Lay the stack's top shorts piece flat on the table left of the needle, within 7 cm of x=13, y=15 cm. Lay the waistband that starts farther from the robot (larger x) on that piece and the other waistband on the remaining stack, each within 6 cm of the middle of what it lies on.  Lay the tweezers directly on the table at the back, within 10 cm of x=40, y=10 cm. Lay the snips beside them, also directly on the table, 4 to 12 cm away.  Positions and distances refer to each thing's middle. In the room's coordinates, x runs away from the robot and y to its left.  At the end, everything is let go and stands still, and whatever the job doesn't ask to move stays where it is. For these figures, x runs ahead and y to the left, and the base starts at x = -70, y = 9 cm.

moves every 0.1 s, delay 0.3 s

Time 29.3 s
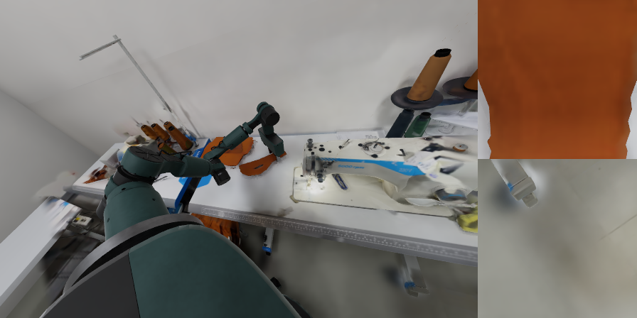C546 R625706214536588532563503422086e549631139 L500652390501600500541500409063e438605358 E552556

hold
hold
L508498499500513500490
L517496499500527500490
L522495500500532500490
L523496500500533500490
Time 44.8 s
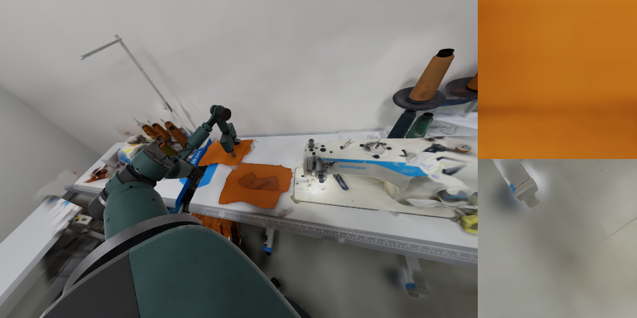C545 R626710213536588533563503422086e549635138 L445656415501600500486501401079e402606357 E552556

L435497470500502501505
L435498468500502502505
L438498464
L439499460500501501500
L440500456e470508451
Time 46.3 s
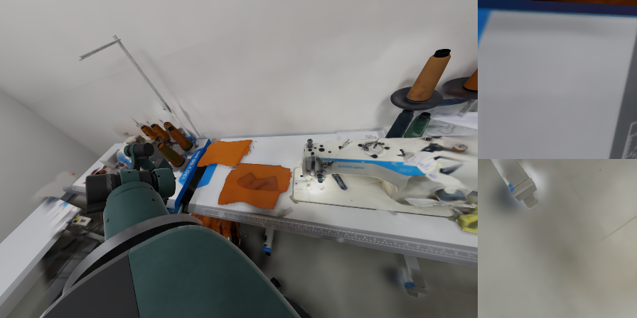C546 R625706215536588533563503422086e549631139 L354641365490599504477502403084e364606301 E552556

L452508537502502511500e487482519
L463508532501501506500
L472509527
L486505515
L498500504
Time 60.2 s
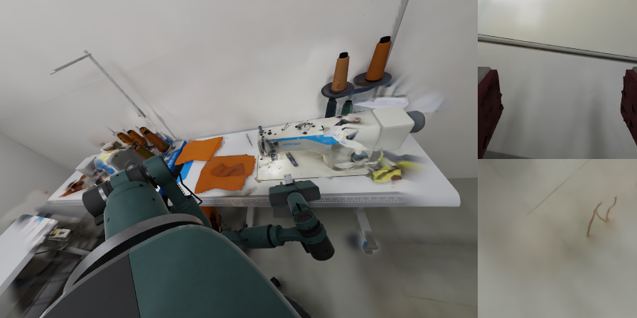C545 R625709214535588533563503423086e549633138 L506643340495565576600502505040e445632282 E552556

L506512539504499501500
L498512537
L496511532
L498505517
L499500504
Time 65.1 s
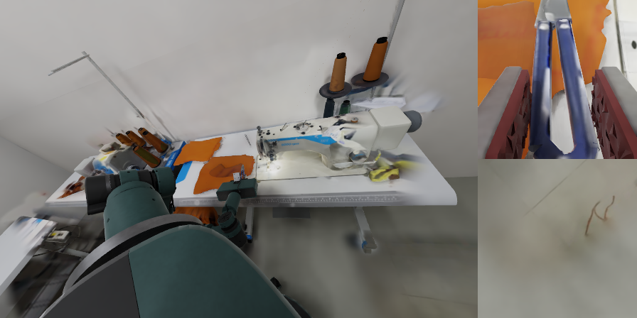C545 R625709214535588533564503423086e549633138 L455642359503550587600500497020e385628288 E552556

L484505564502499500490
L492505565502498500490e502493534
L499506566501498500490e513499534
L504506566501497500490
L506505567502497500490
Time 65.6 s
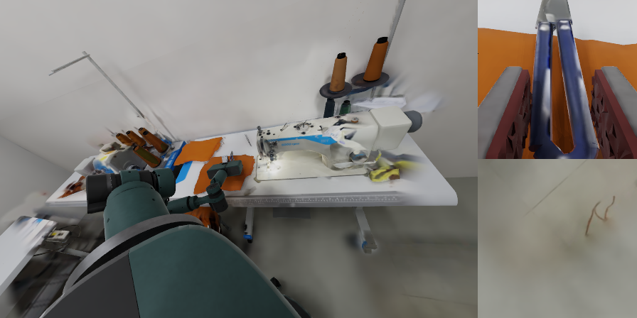C545 R625709214535588533564503423086e549633138 L441645391502549587600500498020e370618308 E552556

L506507558
L505509549501499499490
L505514537
L505518528e517505510
L503515516e512506503
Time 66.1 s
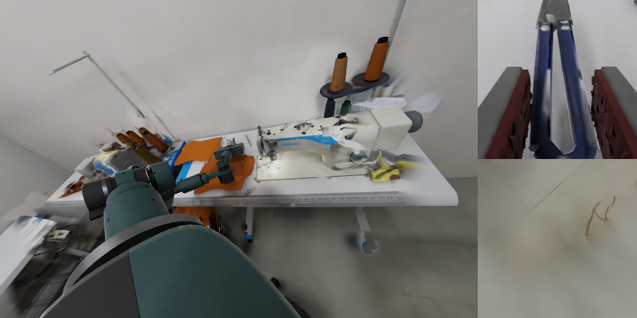C545 R625709214535588533564503423086e549633138 L442650424498547588600501502020e378617326 E552556

L501512505
L501505501501499500519
L501500501500499500519
L501499501500500500511
L500500500
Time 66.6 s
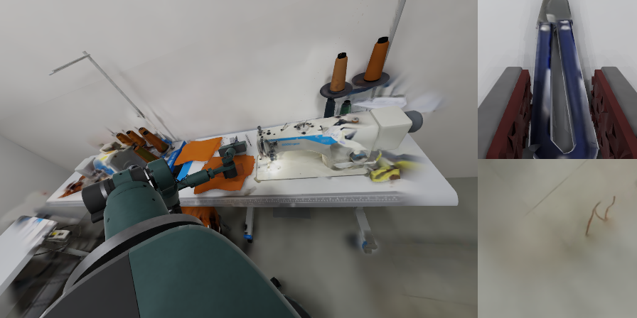C545 R625709214535588533564503423086e549633138 L443657435498547588600500502023e383618330 E552556

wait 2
L498481490
L496463480499500500500
L479463472494500500500
L465466466489500500500
L459469464488500500500
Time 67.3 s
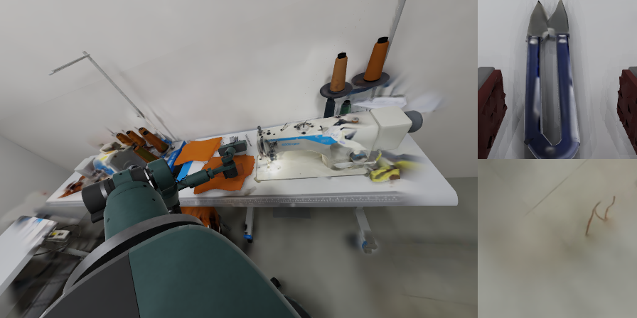C545 R625709214535588533564503423086e549633138 L444654433498547588600500502038e383618330 E552556

L457471464488500500500e466480478
L465479471490500500500e477486480
L474484479492500500500
L487492489496500500500
L497499498
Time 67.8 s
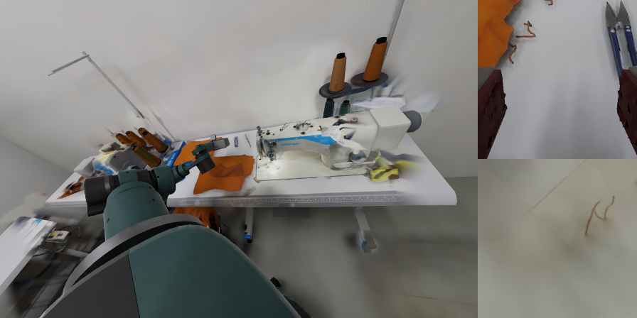C545 R625709214535588533564503423086e549633138 L425633414498562578600500502038e366608323 E552556

hold
hold
hold
hold
hold
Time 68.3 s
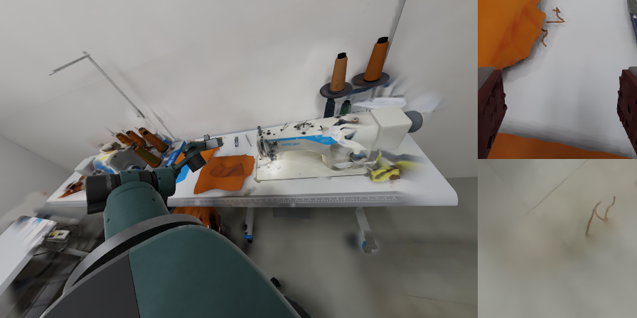C545 R625709214535588533564503423086e549633138 L421630410498566575600500502038e362605320 E552556

hold
hold
hold
hold
hold
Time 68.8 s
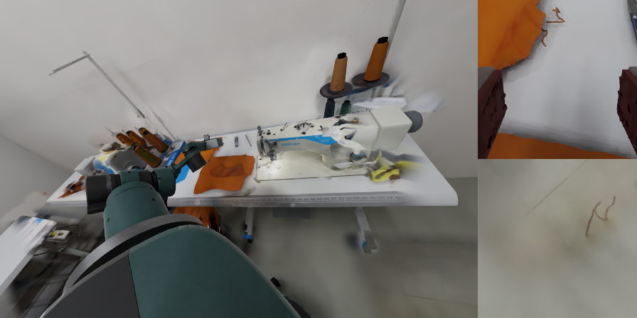C545 R625709214535588533564503423086e549633138 L421630410498566575600500502038e362605320 E552556

hold
hold
hold
hold
hold
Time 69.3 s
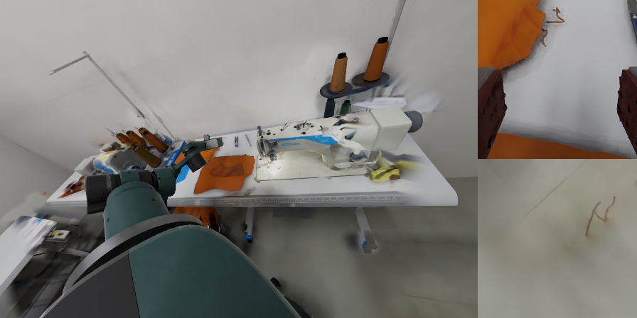C545 R625709214535588533564503423086e549633138 L421630410498566575600500502038e362605320 E552556

done
